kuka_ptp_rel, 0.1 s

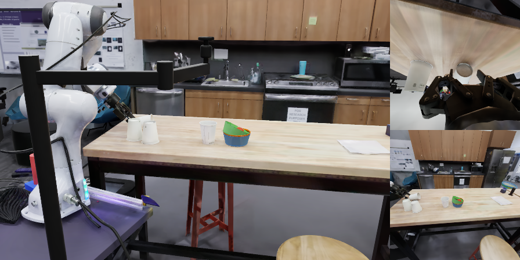R joints 11 18 15 -121 -59 120 132, 557 107 43, 26 -62 -74, 93 38 1, 73. Camera -766 -809 481, 88 38 -29, 40 -92 0

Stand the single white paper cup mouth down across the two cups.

PTP_REL {A1 -0.39, A2 0.25, A3 -0.26, A4 0.39, A5 -0.12, A6 -0.29, A7 -0.19}
GRIP(60.9)
